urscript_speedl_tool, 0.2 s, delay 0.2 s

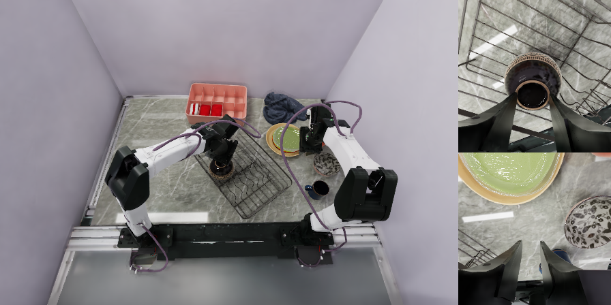R 330 729 447, 5 92 38, 100 -2 -9, 29. L -15 732 406, 21 92 34, 89 -4 -45, 51. Camera 857, 2 86 51, 100 -2 0

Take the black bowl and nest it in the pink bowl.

speedl(in_tool([0.002, -0.130, -0.036, 0.63, -0.01, 0.26]), a=5) # right
rq_move(167) # right
speedl(in_tool([0.054, 0.019, -0.091, -0.50, 0.16, -0.44]), a=5) # left
rq_move(226) # left
